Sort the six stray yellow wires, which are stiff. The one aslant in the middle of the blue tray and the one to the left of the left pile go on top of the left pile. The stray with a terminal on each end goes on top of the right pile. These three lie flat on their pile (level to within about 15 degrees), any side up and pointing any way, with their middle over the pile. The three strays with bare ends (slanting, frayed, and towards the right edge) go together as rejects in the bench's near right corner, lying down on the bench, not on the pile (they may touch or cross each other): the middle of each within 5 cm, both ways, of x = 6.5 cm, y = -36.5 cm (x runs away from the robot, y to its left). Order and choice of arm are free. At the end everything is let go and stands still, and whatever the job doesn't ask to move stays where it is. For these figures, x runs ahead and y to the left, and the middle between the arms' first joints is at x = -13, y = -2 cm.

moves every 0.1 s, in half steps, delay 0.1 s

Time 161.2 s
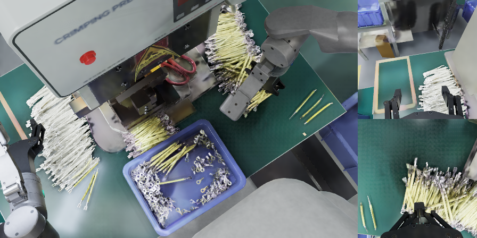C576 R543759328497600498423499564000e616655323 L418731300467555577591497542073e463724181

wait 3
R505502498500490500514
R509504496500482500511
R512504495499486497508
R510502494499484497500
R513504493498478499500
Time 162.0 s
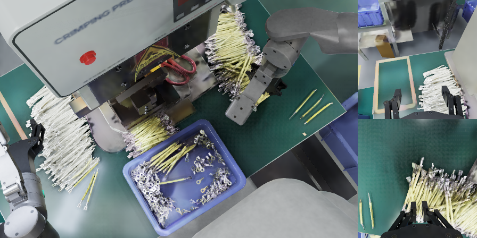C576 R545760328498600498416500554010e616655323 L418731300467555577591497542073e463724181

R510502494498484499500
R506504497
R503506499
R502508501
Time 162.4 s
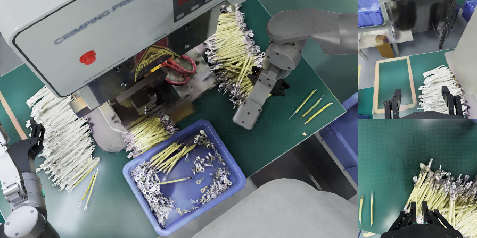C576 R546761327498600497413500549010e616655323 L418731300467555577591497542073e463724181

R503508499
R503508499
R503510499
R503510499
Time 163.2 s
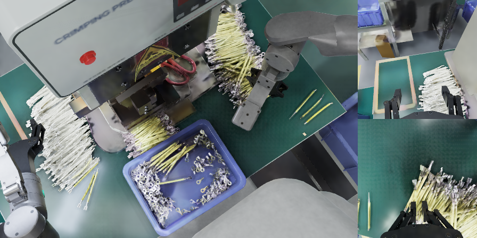C576 R546764327498600497413500548010e615656323 L418731300467555577591497542073e463724181

R500500500
hold
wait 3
R500504500
R500504500500500500491
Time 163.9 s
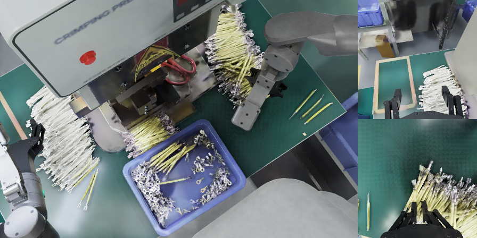C576 R545764327498600497413500548009e615656323 L418731300467555577591497542073e463724181

R502504501500500500491
R504502497
hold
R503490499
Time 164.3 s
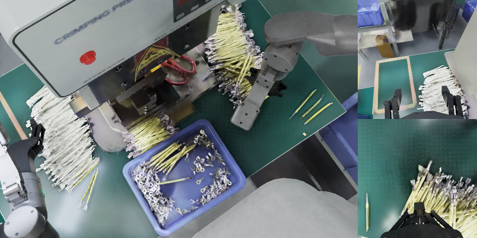C576 R545764327498600497413500549000e615656323 L418731300467555577591497542073e463724181

R503480499
R500462500
R497448501
R496464503
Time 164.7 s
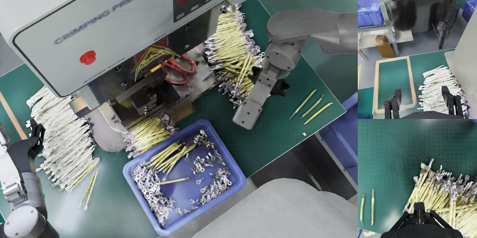C576 R546758327499600496413501549000e616655322 L418731300467555577591497542073e463724181

R496486503
hold
hold
R500504496500500500514
R499510493500498500511
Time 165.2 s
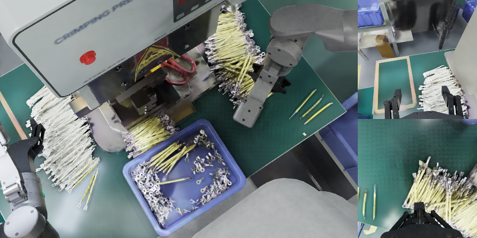C576 R545756327498600497413500549002e617654322 L418731300467555577591497542073e463724181

R499514490500498500508
R500514488
R501514489
R501514489500498500500
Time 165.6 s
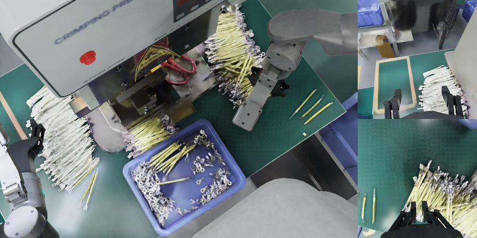C576 R545759326498600497412500548010e617654322 L418731300467555577591497542073e463724181

R501512489
R502506492
R500502496
hold
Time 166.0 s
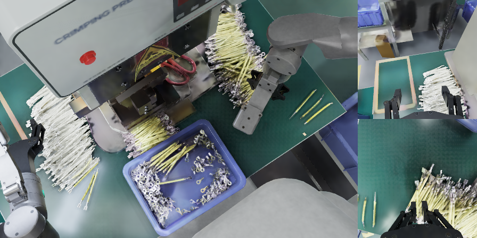C576 R545760324498600497412500548010e617655322 L418731300467555577591497542073e463724181

hold
R502504496
R502508496
R502508496
R502508496
R501508498
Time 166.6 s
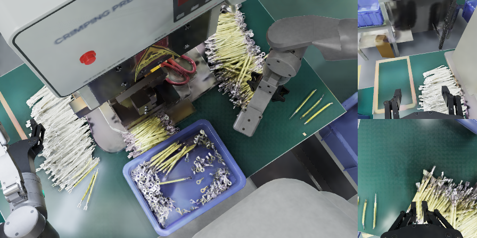C576 R545761324498600497412500547010e616655322 L418731300467555577591497542073e463724181

R501508498
R502508501
R502510501
R502510501
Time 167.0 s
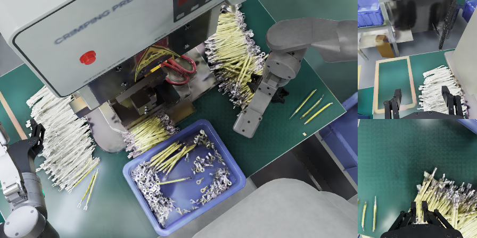C576 R545762323498600497412500547010e616656323 L418731300467555577591497542073e463724181

R502510501
R501510503
R501508503
R502508501
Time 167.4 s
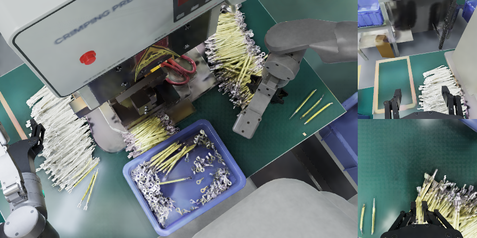C576 R545764323498600497412500547010e615656323 L418731300467555577591497542073e463724181

R502510501
R502510501
R502510501
R502508501
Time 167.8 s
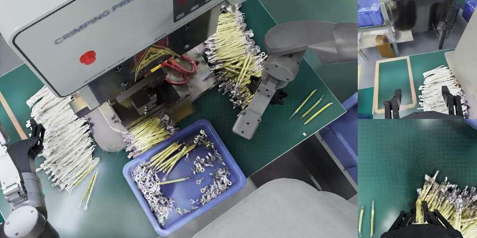C576 R545765323498600497412500547010e615656323 L418731300467555577591497542073e463724181

R500500500
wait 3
R500502500
R500506500
R500506500500500500490
R500506500500500500491
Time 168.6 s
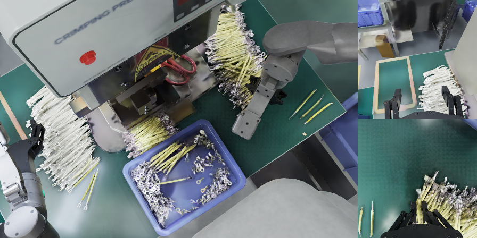C576 R545765323498600497412500547006e614656324 L418731300467555577591497542073e463724181

hold
R503502499
R503492499
R503482499
R499462502
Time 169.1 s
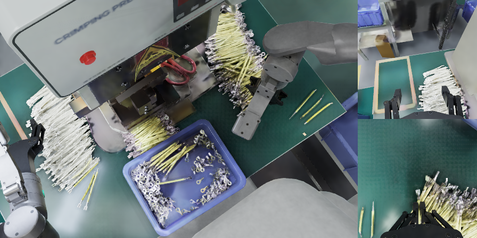C576 R546765323499600497412500547003e615656323 L418731300467555577591497542073e463724181

R495448504
R494464506
R495486504
hold
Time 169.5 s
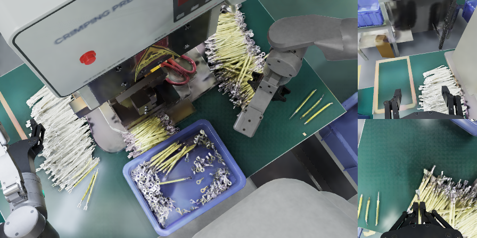C576 R545758323499600497412500547003e617654322 L418731300467555577591497542073e463724181

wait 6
R490500510500514500497
R481500519499528502497
R479508522502528501497
R483514518501522498497
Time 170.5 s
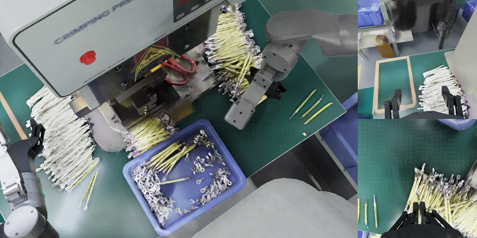C576 R543758325497600497419499558003e616655323 L418731300467555577591497542073e463724181

R486514513500518500497
R492512511500514500497
R496514507500514500497
R494514506500516500497
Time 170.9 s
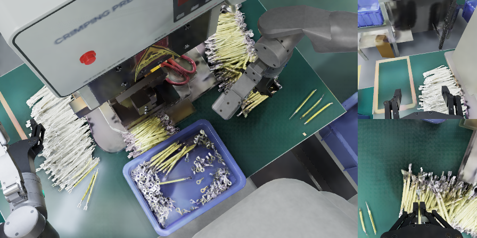C576 R540760328497600498427499568003e613656324 L418731300467555577591497542073e463724181

R495516504500516500497
R495516504501516498497
R498512504499510497497
R499506502500502500514
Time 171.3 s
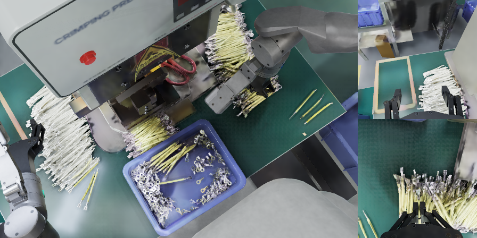C576 R539762329497600498435500576003e612657325 L418731300467555577591497542073e463724181

R500504500500500500508
R500504500500500500505
hold
hold
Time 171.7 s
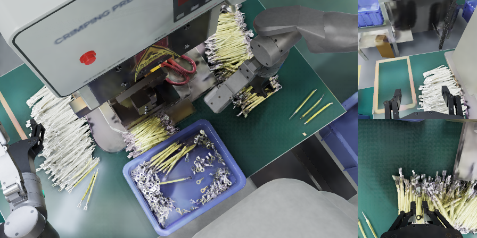C576 R539762329497600498435500576012e612658325 L418731300467555577591497542073e463724181

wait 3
R500486500
R500472500
R515446501492500510500
R529428502485502519500
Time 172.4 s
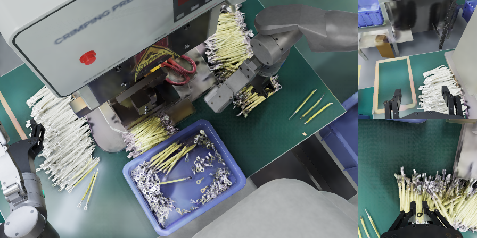C576 R540757328495600494434501575012e616656322 L418731300467555577591497542073e463724181

R536422506486504522518
R532422504486502522518
R519454503491502513512
R505484507
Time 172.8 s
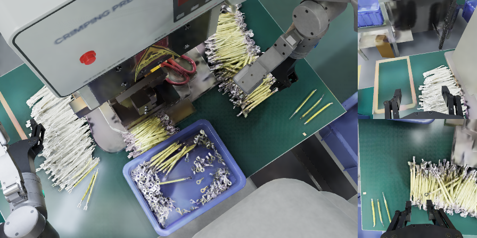C576 R546744328481597485435500576029e628654313 L418731300467555577591497542073e463724181

hold
hold
L498508495492514498460
L499514490485528494460
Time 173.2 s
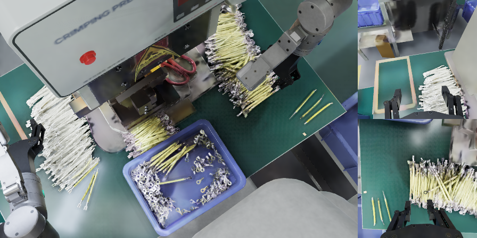C576 R546744328481597484435500576029e629653312 L419731300469556577592496539067e461723181

L484516484481530497460
L485518482480530498469e395430472
L485522481479530500481e392414473
L485522482478532502492
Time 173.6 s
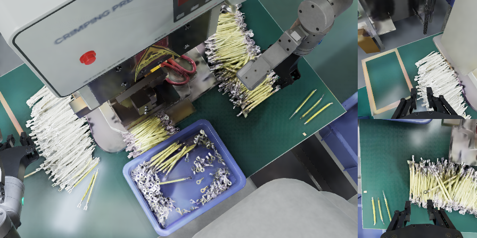C576 R546744328481597484436500576029e629653312 L419736297491568573599496515013e441710176

L487524482478532502500
L486522483478532502500
L486522483480532503500e436416513
L484520484481530506500e447426519
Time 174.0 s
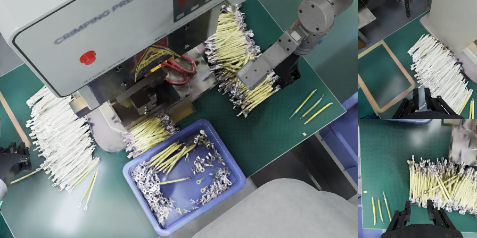C576 R546744328481597484436500576029e629653312 L418740294507577564600496493012e427696176

L485522481478530506500
L488520484481532506500
L487520486483532507500
L487520486482530508500
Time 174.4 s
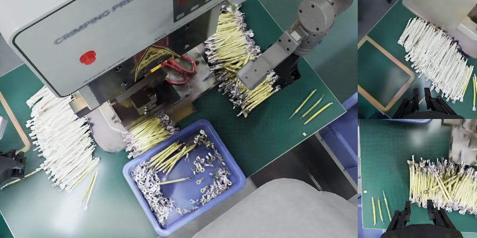C576 R546744328481597484436500576029e629653312 L416745290517586549595498470012e419685181

L492518486482530508500
L493518487484532509500
L492520486484532509500
L492520486483532511500
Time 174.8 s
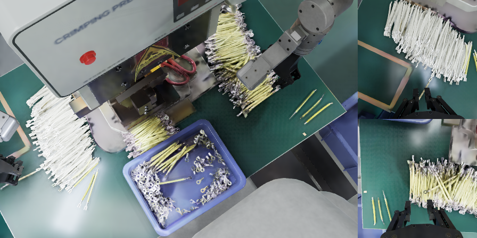C576 R546744328481597484436500576029e629653312 L414750286521593530584498446012e416681189

L492520489484532512500
L495520488486532513500
L494520485488532514500e489472528
L494520485488530514500e488470526
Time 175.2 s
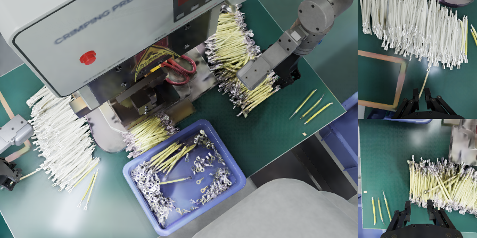C576 R546744328481597484436500576029e629653312 L413754283518597517571499430012e415679194

L490512490492518510500
L495510493493516508500
L493512492492518510500
L499512493493518508500e494478515
